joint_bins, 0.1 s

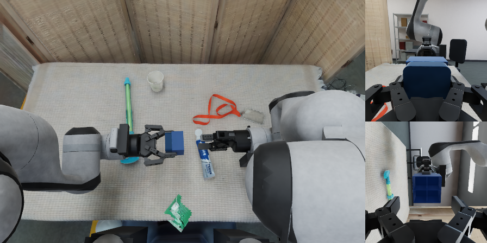R joints 36 24 -47 -146 84 70 60, 364 -63 189, -6 100 0, 0 0 100, 85. L joints 15 11 -8 -155 -88 92 120, 357 32 191, 7 -100 -1, -100 -7 1, 60. Camera 154 -5 846, 40 1 -92, 2 -100 0

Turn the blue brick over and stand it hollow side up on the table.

131 127 130 127 131 130 129 255 128 128 128 128 128 128 128 61
